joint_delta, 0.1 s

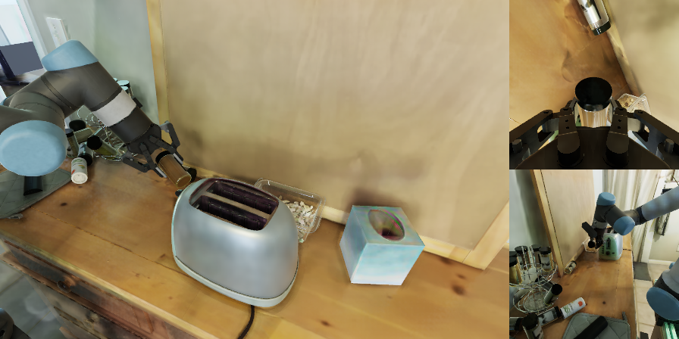R joints -212 -104 132 -147 -99 -93, 433 -156 154, 33 -38 -86, 77 -42 48, 40. Camera 35 -561 526, 75 34 -57, 44 -90 5

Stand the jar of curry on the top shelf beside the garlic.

R549497495488488591460
